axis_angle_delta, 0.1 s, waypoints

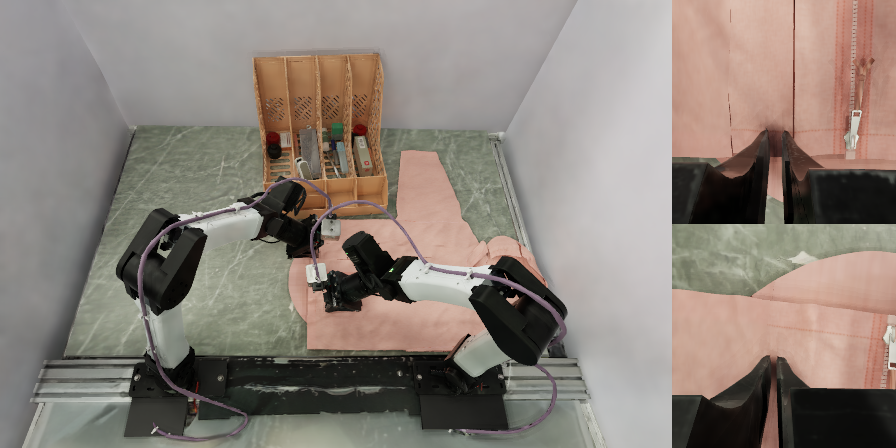R 155 -17 36, -10 75 -65, 99 11 -3, 5. L 294 13 40, -1 -72 -70, -100 2 0, 7. Camera -169 -1 947, 52 -3 -86, -1 -100 3

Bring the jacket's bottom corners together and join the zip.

right position: 0.1 0.1 0.1; rotation: 0.07 -0.99 -0.11 1.0; gripper: 0.0
left position: 0.2 -0.2 0.2; rotation: -0.79 0.20 -0.59 1.1; gripper: 0.0
